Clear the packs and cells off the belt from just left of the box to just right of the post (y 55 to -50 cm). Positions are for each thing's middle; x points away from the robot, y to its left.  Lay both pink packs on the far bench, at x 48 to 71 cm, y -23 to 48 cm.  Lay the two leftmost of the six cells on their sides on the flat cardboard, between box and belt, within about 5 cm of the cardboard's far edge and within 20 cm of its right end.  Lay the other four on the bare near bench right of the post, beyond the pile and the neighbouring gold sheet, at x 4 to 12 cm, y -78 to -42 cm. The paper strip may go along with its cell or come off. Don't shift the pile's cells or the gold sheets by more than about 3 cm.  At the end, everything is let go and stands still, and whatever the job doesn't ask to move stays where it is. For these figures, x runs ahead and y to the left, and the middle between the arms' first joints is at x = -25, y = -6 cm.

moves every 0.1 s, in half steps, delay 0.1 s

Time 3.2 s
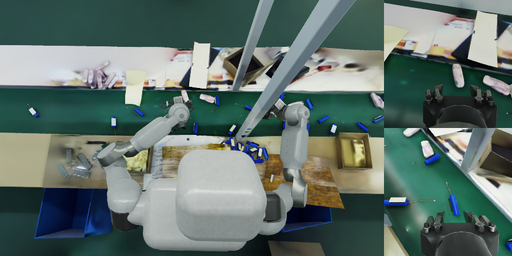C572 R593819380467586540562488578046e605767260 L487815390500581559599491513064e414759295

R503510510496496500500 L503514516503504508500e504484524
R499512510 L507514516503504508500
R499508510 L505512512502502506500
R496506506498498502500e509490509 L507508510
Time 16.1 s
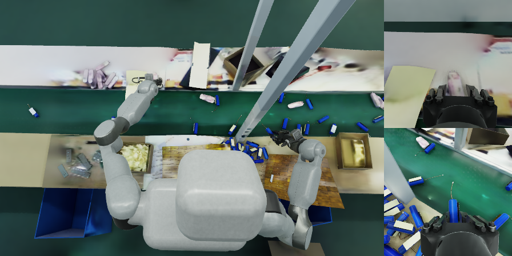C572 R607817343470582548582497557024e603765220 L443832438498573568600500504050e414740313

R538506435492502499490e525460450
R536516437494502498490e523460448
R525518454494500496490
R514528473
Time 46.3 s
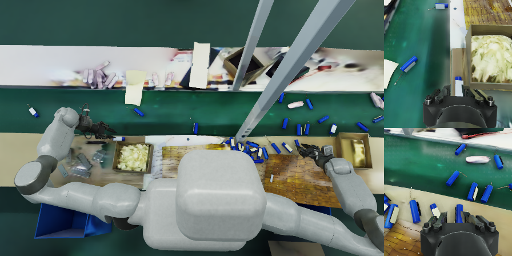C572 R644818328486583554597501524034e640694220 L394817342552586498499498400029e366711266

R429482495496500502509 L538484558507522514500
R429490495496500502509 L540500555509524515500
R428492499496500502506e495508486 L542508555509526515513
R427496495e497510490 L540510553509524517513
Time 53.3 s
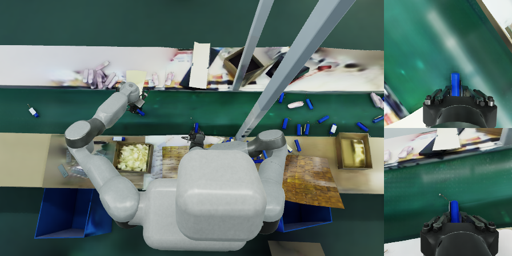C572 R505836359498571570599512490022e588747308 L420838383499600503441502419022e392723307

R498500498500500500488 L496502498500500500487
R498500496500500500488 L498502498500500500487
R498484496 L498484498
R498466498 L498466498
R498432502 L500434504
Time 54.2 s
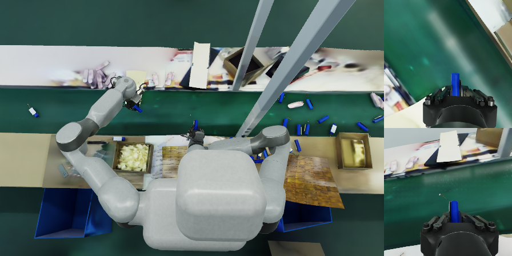C572 R504823358498571571599513490022e590741311 L420824383499600503442502419022e387719304

hold
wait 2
R521492479494500502490 L498490476500488500490
R539484457490500505490 L499482450498476500490
R553480454488500507490 L502480436498472500490
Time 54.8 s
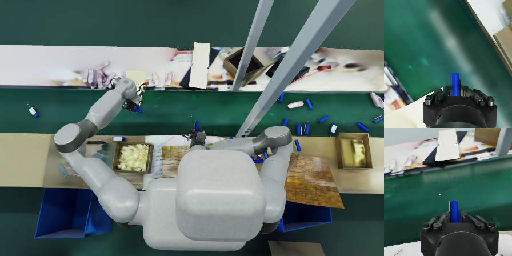C572 R507822355498573568599513490022e594740310 L419823379498600503447501415023e385718302

R555482456488500505490 L508480437498472500490
R561482458492502503490 L508482435498474500490
R559484458492504505490 L508482437498474498490
R561488458492504503490 L508484435496472498490
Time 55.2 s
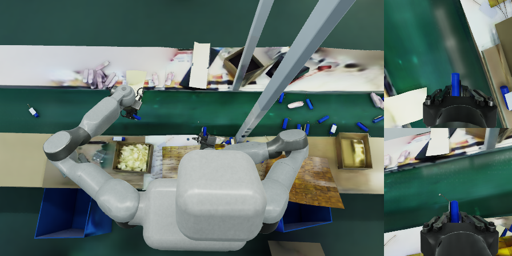C572 R517819345495578563598516488022e606735304 L419819366497600501467500406023e379717294

R566488462492506503490 L506486435496472500490
R566490464494506502490 L506488435496476500490
R570490465494508500490e554462462 L504488434494478500490
R570492465494508498490e550462463 L504486436494478500490
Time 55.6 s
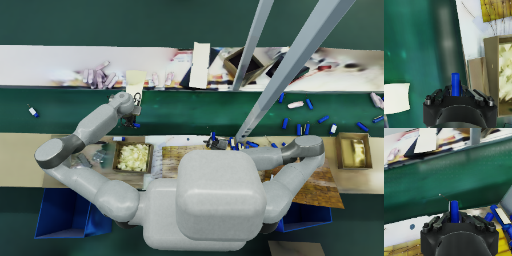C572 R529817337496581559597516484022e618730296 L419817353496600497487497401023e374715287

R568492471496508498490 L504510446496484498490
R570494471498508498490 L503534454498492498490
R572494471498510498490 L499544454498494500490
R574496471496512498490 L500540466
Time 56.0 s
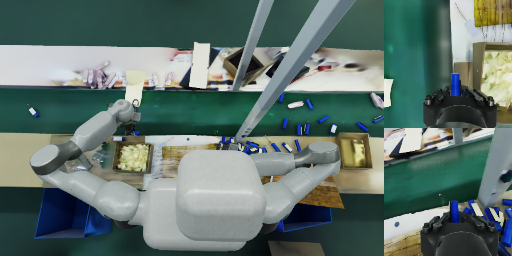C572 R542816331500583556597515479022e627723288 L419820343497600495498495400023e372715282

R574498473498512496490 L501538480
R575500475498512496490 L501538488
R573500475498510496490 L501530492
R577500477498512496490 L502518496
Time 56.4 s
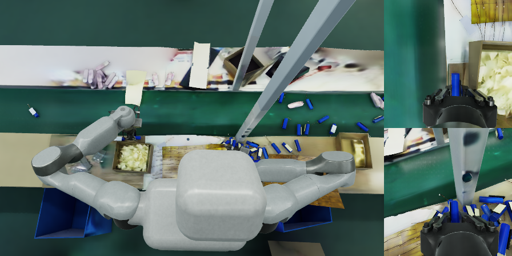C572 R556815326505584555595513472022e634716277 L419827338497600494499494400023e372717280

R577500479498512496490 L500508502500500500514
R577500481500510494490 L500504500500500500510
R579500483500510494490 L500502500500500500507
R577500483500510496490
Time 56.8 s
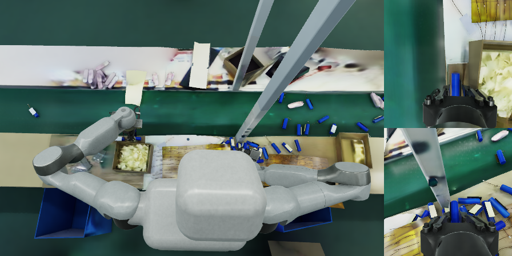C572 R571815323511584554593510465022e640709266 L419829338497600494499494400031e372717281

R579500487500512496490 L502488502
R581500489500512494490 L502474502
R582500493502510494490 L500456506
R582500493502510494490 L500448506
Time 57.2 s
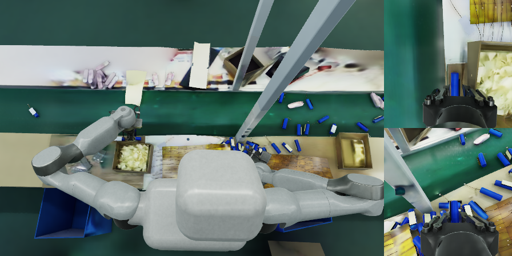C572 R585815320517583553591508459022e643702254 L419826338497600494499494400032e371716280

R584502494502510494490 L503438508
R582500497502510494490 L503434508
R582500499502510494490 L503430510502500500528
R578498501504508496490 L505426510502500500528
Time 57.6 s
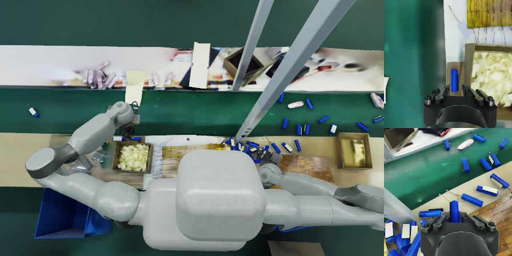C572 R600816319523582552589505454022e643697245 L419814339497600493499493400036e370712279

R554498502502506496490 L505450508502500500519
R558498502502508494490 L503462508502500500505
R565498508504506496490 L500460502
R581498507506508496490 L500470506
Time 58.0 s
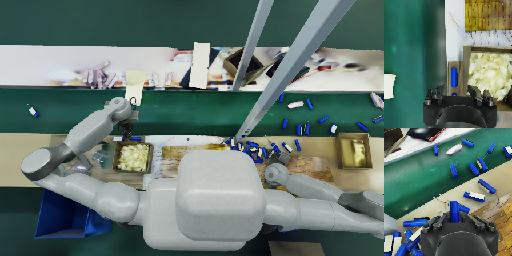C572 R611816320527581553587504450022e643693239 L419804339497600493499493400059e369709278

R585498508506508494490 L500488504
R583498511504508494490 L500498500
R579498511504508494490 Le500484504
R579498511506508494490 Le500480506
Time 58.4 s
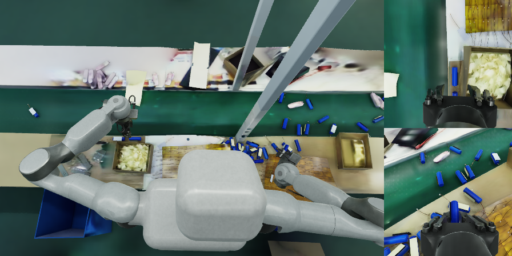C572 R626816321532579553584502446022e643690234 L420801340497600494499494400059e369708278

R579500511506506494490
R581500511506506494490e497502482
R581502509504508494490e497506484
R581502511504508494490
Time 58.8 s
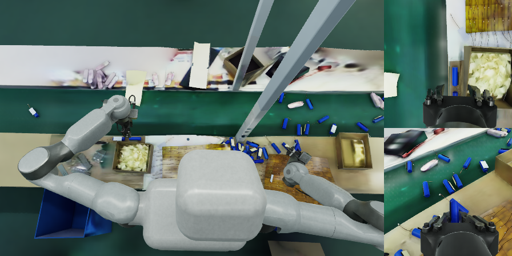C572 R641817323537576554582501443022e642689231 L419801340497600494499494400059e369706278

R577504513506506494490
R577512509504506494490 Le500482506
R573516507502506494490 Le500480506
R543510509
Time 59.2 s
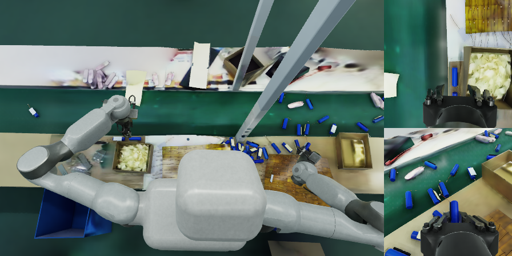C572 R656818324542573554579499439022e642690231 L420801340497600494499494400059e369705279

R525520508
R519532509
R522536505
R514526503
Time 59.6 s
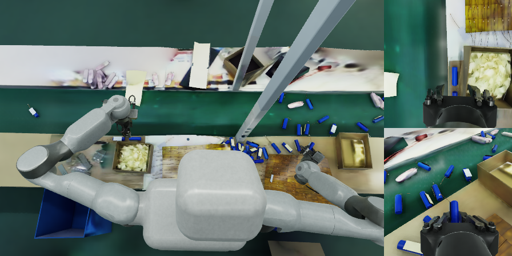C572 R662823326543572554579499438022e643692235 L419801340497600494499494400059e369704279

R506522502
R502520502 Le500482506
R502520502 Le500480506
R502518502
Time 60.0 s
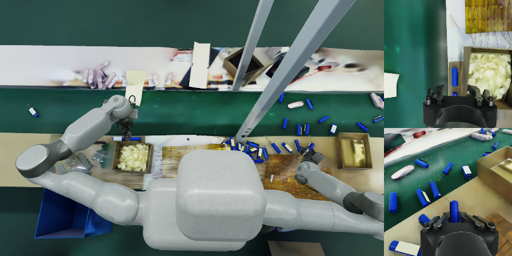C572 R664827326543572554579499438022e643694239 L420801340497600494499494400059e369702279

R500514502
R500514502
R500512502
R502512502
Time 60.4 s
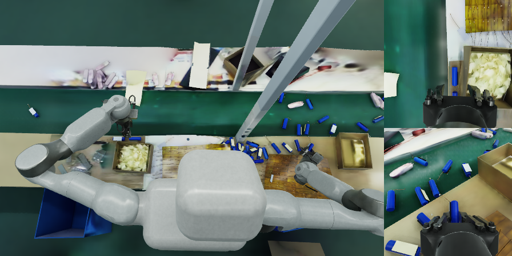C572 R664830326543572554579499439022e643695241 L419801340497600494499494400059e369702280

R500510502
R500506502502500500514 Le500486504
R500504502502500500510 Le500486504
R500502500500500500507
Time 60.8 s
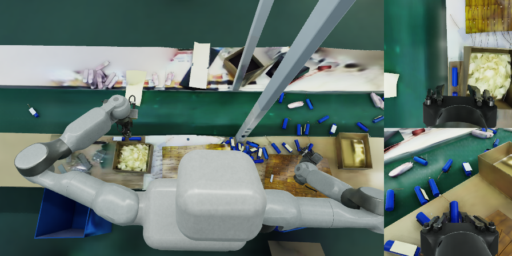C572 R665831326543572554579499438027e643696243 L420801340497600494499494400059e369700280

hold
hold
hold
hold
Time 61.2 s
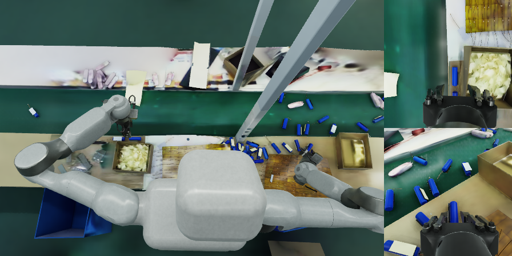C572 R665831326544572554579499438032e643696243 L419801340497600494499494400059e369700280

hold
hold
hold
R494474494
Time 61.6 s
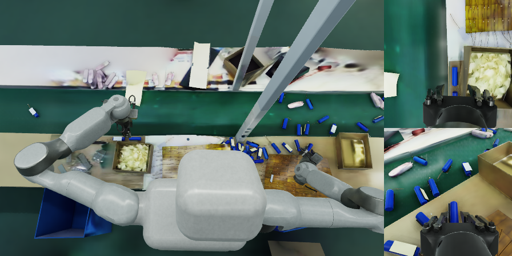C572 R665831326543572554579499438032e643695242 L419801340497600494499494400059e369700280

R489446487
R491428485
R493426480
R488430477502502500529
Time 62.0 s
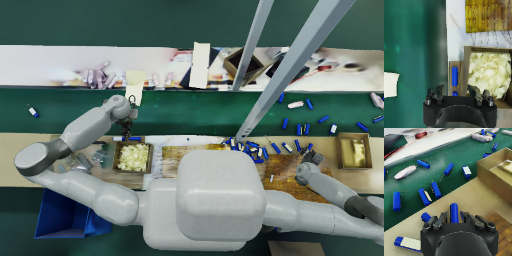C572 R662822324543572554579499439032e642691233 L419801340497600494499494400059e369700280

R484434471502502500529
R482436467502502498521
R480438465502502498506
R488462477
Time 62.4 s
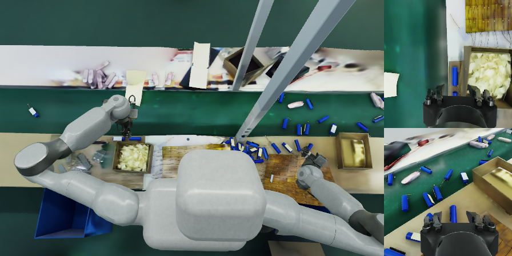C572 R657809318543572554579499439060e639685221 L419801340497600494499494400059e369700280

R499486490
R504496496
Re497504490
hold
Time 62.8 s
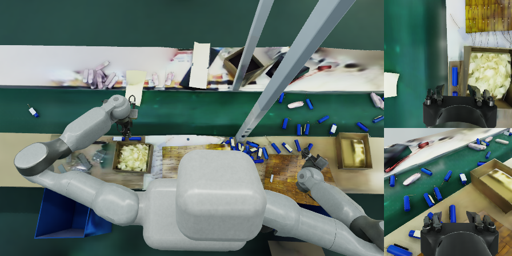C572 R656806316544572554579499438060e638683217 L419801340497600494499494400059e369700280

hold
hold
hold
hold
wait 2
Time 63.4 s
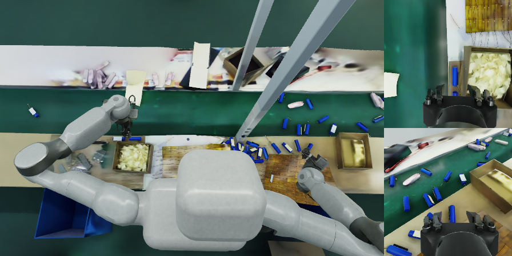C572 R657806316544571554579499438060e638684216 L419801340497600494499494400059e369700280

hold
hold
hold
hold
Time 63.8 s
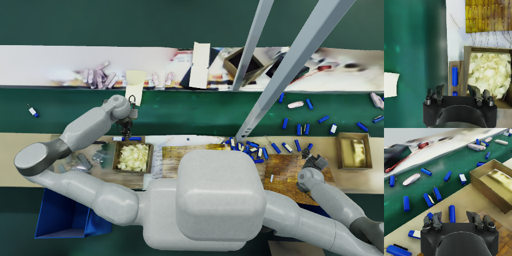C572 R657806316544572554579499438060e638684216 L419801340497600494499494400059e369700280

hold
hold
hold
hold
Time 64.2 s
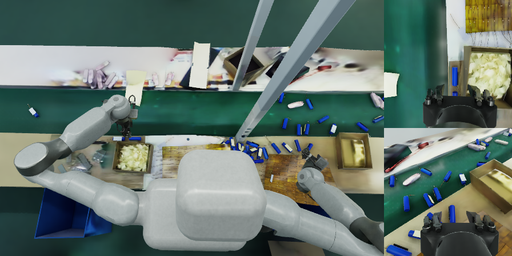C572 R657806316544572554579499438060e638684216 L419801340497600494499494400059e369700280

done
